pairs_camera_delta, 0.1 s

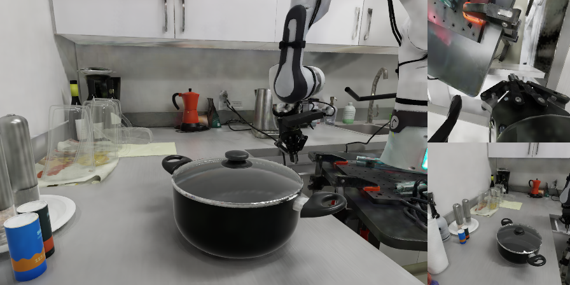R 290 65 905, 20 97 16, -95 23 -19, 0. Camera 282, 0 -97 -23

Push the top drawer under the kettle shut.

position x=-4 y=+5 z=-16 rotation rx=+0.0 ry=-3.7 rz=-1.5
